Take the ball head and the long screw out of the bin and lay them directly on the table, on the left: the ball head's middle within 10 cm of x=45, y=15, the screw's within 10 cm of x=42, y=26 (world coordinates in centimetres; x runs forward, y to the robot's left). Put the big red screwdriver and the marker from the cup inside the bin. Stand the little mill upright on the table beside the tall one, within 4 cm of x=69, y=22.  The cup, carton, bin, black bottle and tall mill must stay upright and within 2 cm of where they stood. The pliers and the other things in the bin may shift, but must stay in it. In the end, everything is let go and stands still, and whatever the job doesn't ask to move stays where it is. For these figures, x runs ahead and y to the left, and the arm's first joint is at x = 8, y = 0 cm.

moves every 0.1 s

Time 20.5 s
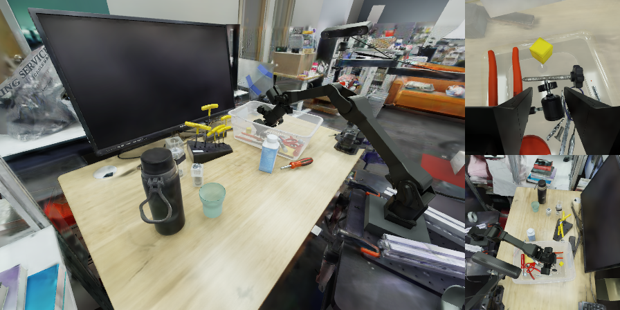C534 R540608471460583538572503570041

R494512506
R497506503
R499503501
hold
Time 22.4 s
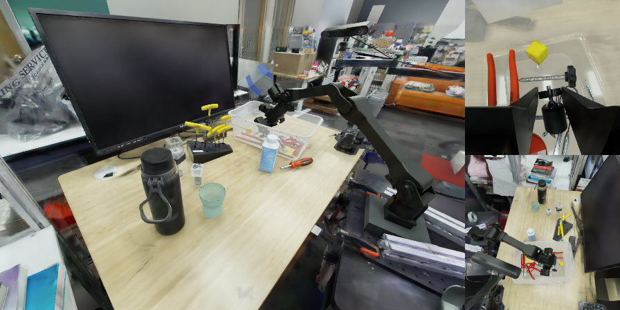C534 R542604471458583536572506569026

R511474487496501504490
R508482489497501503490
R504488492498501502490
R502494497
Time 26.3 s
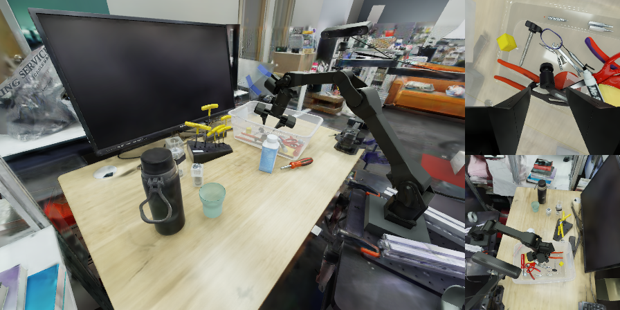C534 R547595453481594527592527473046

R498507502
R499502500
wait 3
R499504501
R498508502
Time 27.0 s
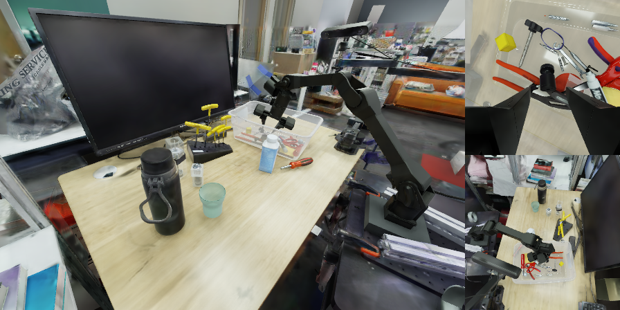C534 R546597454480594527592527473046

R496515504499499499500
R495521505
R495521506
R495519506
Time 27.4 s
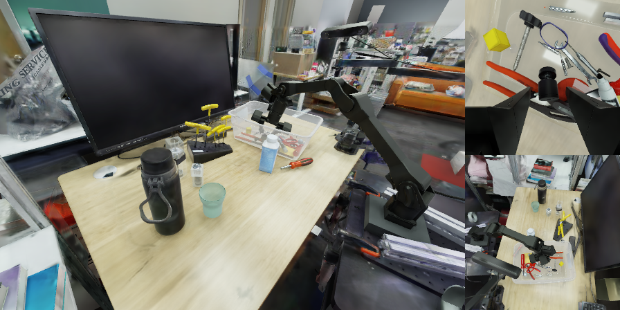C534 R545605456481595526593526473046

R496515504
R497511503
R499505502
R500502501
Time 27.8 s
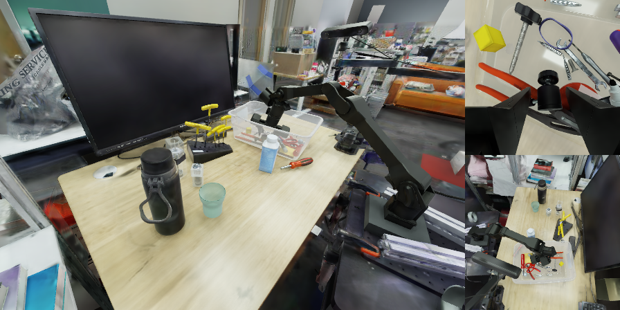C534 R544609457481595526593526473046

hold
hold
R499500500500500500460
R499500500500500500460
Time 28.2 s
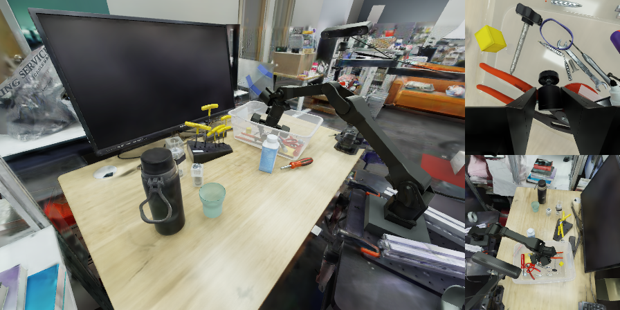C534 R544609457481595526593526473028

R500500500500500500470
R501501500500500500477
R500500500500500500477
R500501499500500500477
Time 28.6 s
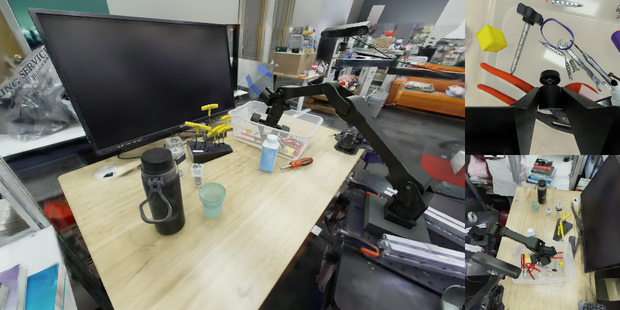C534 R544609457481595527593526473025

R500494499
R501488499
R505476496501501502490
R509466493503502503490
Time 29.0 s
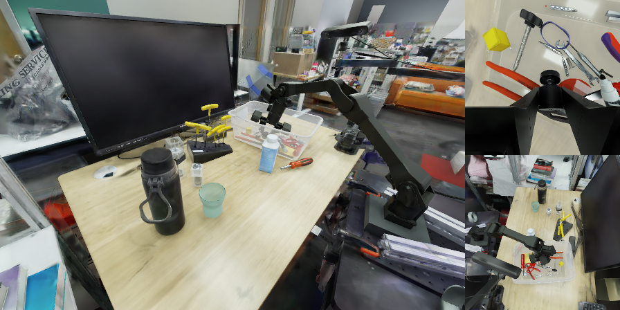C534 R545603455480594527592527473025

R509471493503502503490
R508481495502501503490
R504492497
R501497499
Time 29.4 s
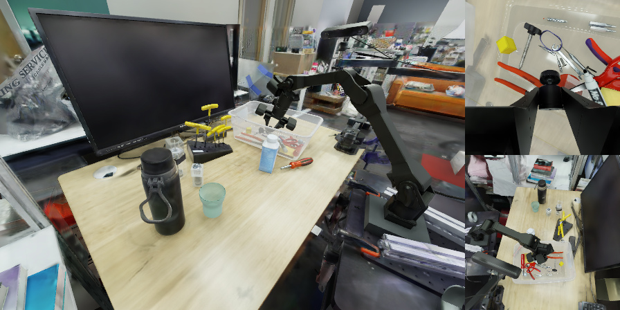C534 R548596454478593529591530472025

hold
hold
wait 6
R502496498501501501490
R505491496
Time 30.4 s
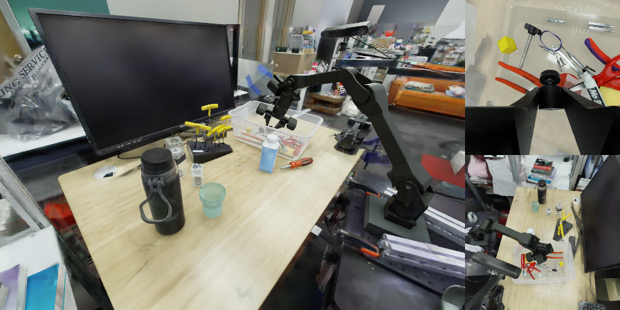C534 R548595453477593530591531472025

R510481490503501503490
R515472485505502505490
R521464474507502506490
R523459466508501507490
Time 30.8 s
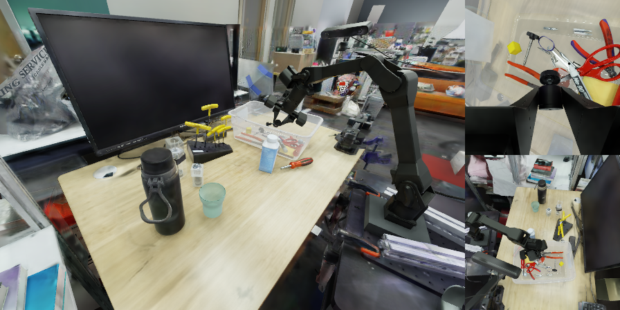C534 R555582446472588538588539473025

R521462455508498506490
R516466448509495505490
R510477441509491502490
R506484438509488501490
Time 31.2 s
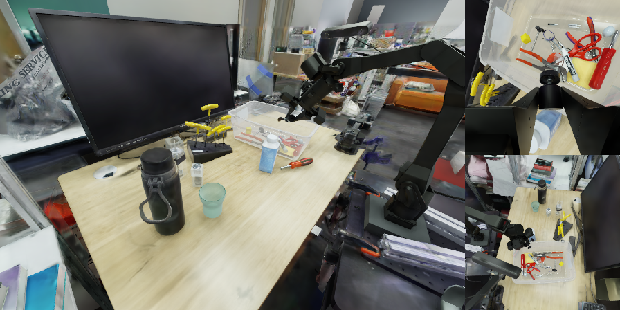C534 R560569424463581545587548485025

R499494435509484500490
R494501434510482499490
R488510436510480499490
R484516438510478499490
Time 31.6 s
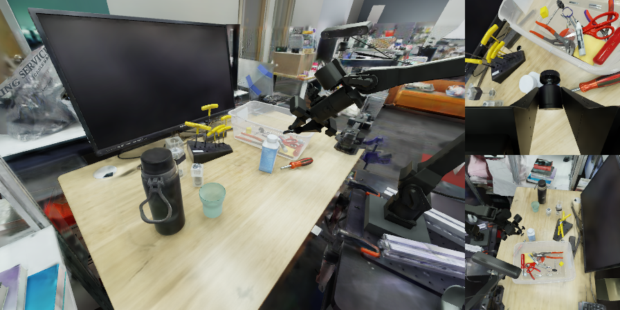C534 R557570398452575544587547515025

R478524442510477499490
R475527445510476499490
R470532450510477499490
R468536455509479500490
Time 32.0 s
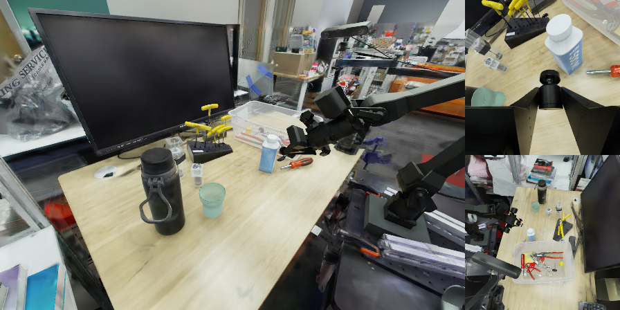C534 R548580379440571537579543545025

R466541461509481500490
R465544465509483500490
R468543472507487500490
R471540477506490501490
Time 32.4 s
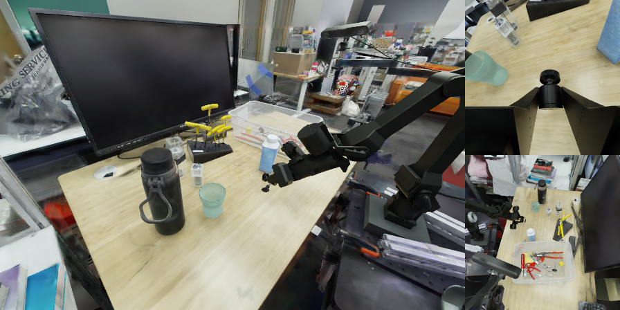C534 R534599363431567529564536568025

R481534486504494501490
R490528492502496500490
R496520498
R499514499
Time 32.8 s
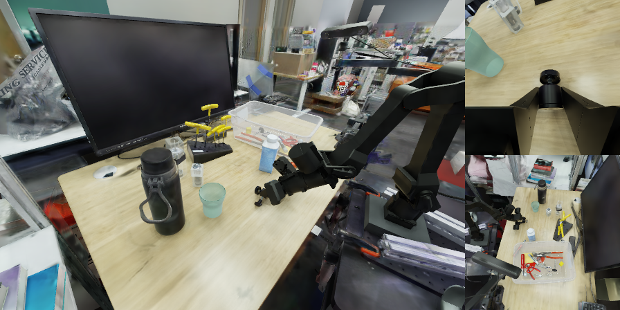C534 R530609360430566527560534572025

R500507500501500500519
R500502500501500500519
R501502500500500499518
hold
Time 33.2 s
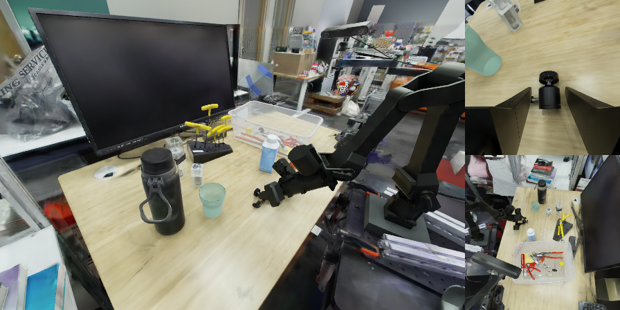C534 R530610360430566528560534572043

hold
hold
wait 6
R504496498
R508492497
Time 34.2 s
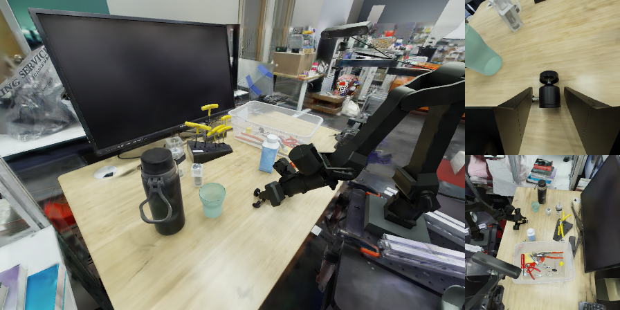C534 R531609360430566527560534573041

R518481501501501500489
R525472505502502499489
R528461521503505497500
R529455535504506495506
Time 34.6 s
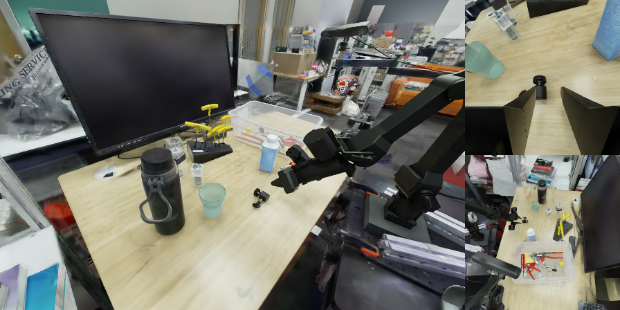C534 R540597365433567533564530570031

R527454545504508494500
R526456548504509493500
R525461553504510493500
R523464557504510492500
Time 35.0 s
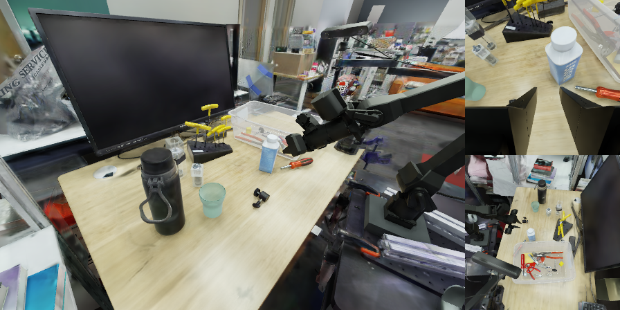C534 R550580385445571544575520563029

R520469560503509492500
R519474562503509492500
R516483565502508492500
R513489567502507492500
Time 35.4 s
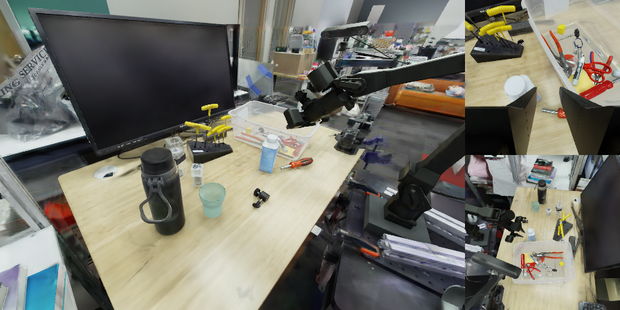C534 R557571411458574552584509554029

R510497569501505492500
R507502569501503493500
R504508569501501492500
R502512568501500492500
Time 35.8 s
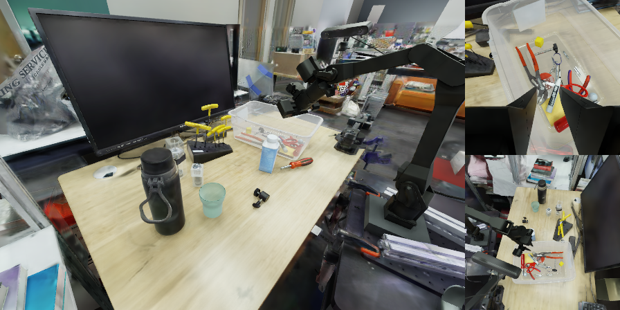C534 R559572436467577554586501551029

R498517565501498491500
R496521565501497491500
R488525554504494489500
R481528543506493487500
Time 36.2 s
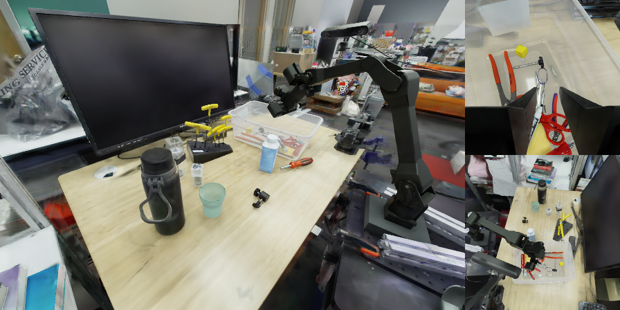C534 R556582462476580555582487556029

R474529528507492487500
R474530519508492487500
R483523512505495492500
R492515509502498497500
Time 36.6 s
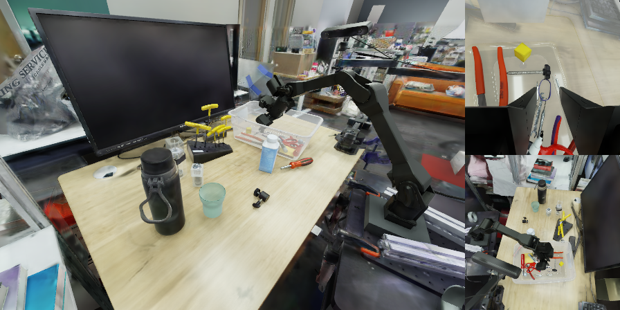C534 R548594469482579559572470562029

R499505506
R500502503
hold
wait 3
R499504503
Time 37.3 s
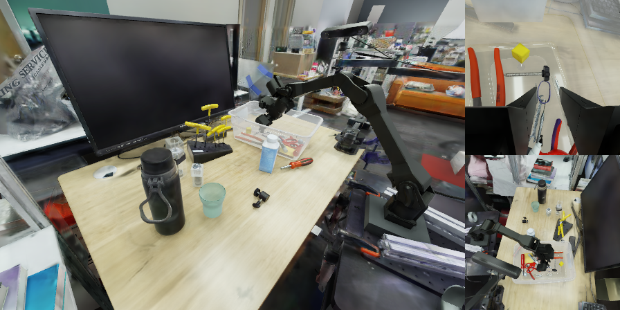C534 R548595471481579559573471562029

R497508507
R495516513501500500500
R494521518
R494522518
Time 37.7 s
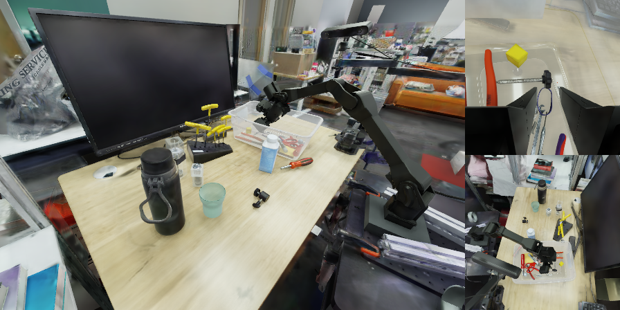C534 R546602476481578560573470561029

R496519516
R496513512
R498511509
R499506504
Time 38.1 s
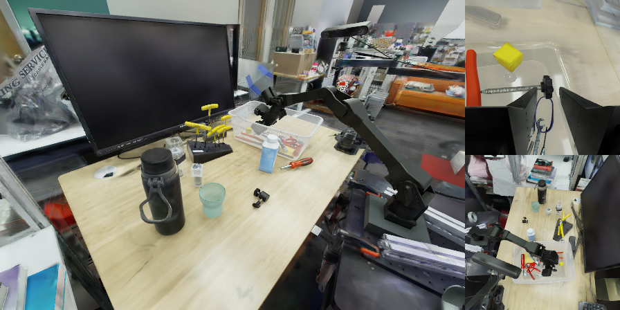C534 R545607480482578560573470561029

R500503501
hold
hold
hold
R499500500500500501471
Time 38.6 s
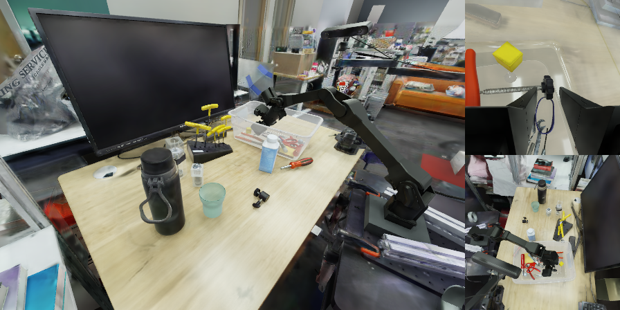C534 R545607480482578560573470561022

R500500500500500501471
R500500500500500500485
R499500500500500500492
R500499500500500500492
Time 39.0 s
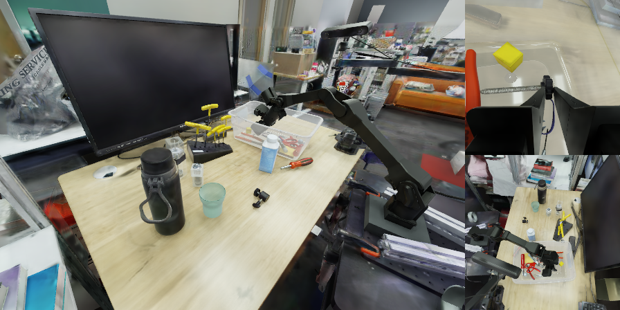C534 R545607480481578560573471561009

R500500500500500500492
R503495498
R505488497
R507477491499501503492
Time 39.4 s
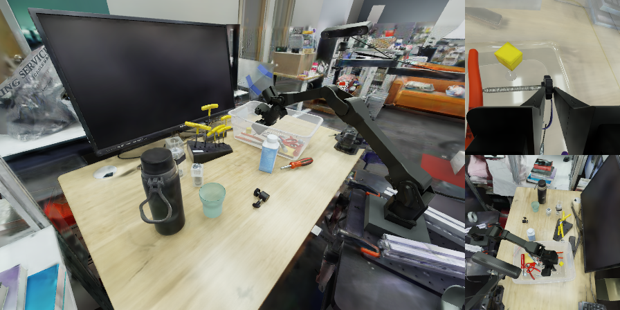C534 R546605479481578559573471561009

R508467487498501506492
R506471488498501506493
R503480491499501504493
R501493496
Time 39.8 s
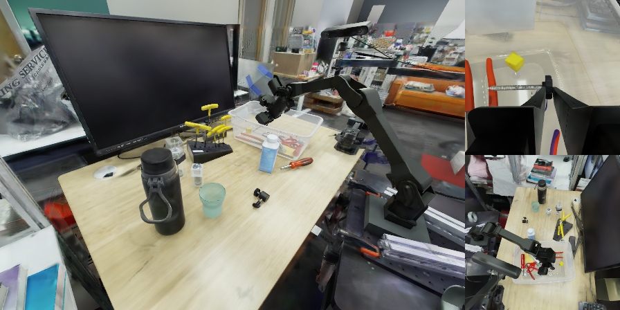C534 R548595475477578558576477561008

R500498499
hold
hold
hold
R501494497499500501493
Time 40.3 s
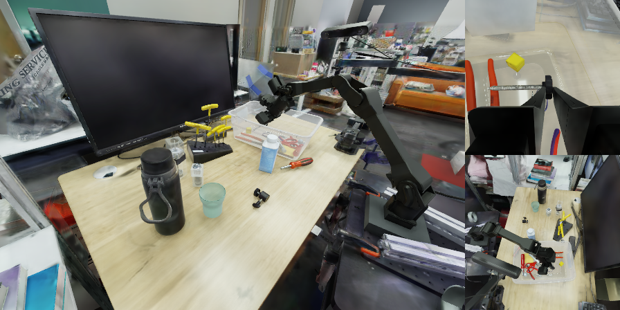C534 R548594475477578558576477561008

R502489494499501502493
R502477486498501505493
R501467480497501508493
R500458467495500510493
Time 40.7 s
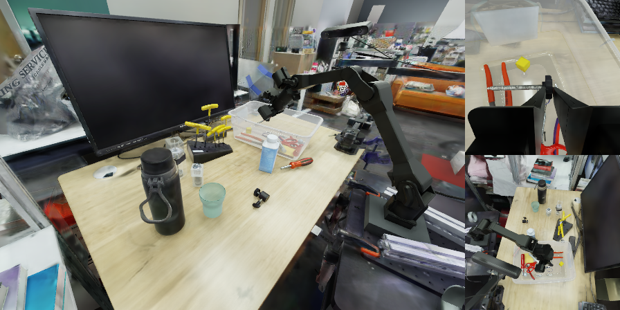C534 R548584469472578556579486560008

R498452458495499510493
R493458448495497509493
R489463443495495508493
R486475437496492505493
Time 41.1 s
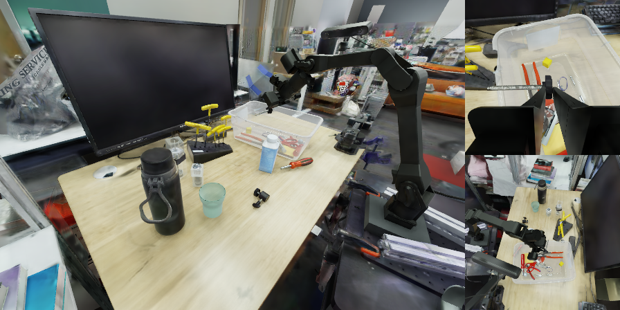C534 R546568452461577550578498563008

R484481435497491504493
R482490433498489502493
R482494434498487501493
R483502433499485499493
